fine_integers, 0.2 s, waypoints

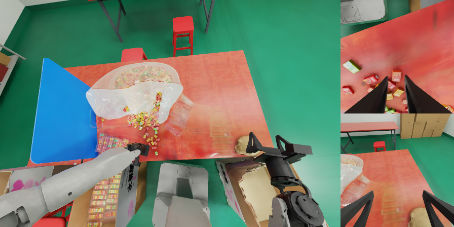R 436 -251 386, 92 -2 -40, -2 -100 0, 89. L 318 309 31, 4 -1 -100, 12 99 0, 29. Base. Head 15 60. Camera 353 67 840, 29 11 -95, 13 -99 -8
43639,-25076,38619,26150,-190,17212,8916,31757,30882,3113,1817,30945,-81,2866,0,0,0,2610,10488

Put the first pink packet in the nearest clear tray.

43647,-25079,38624,26147,-195,17204,8916,32267,31132,2774,1716,30923,-55,3008,-32,78,-1,2609,10488
